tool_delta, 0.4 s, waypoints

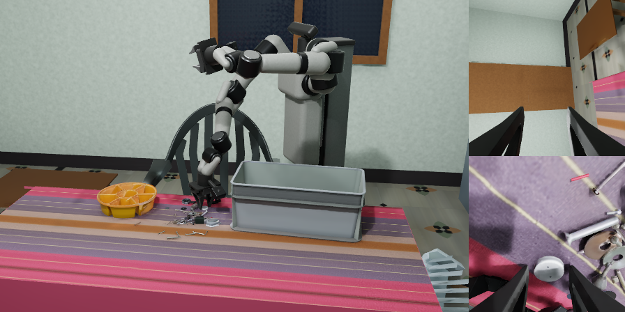R -109 813 1700, -4 100 6, -82 0 -58, 36. L -127 268 1634, -64 23 73, 26 96 -8, 39. Camera 829, 0 34 94, 100 0 0

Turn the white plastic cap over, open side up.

R503500502500501499501 L498502499500500499501
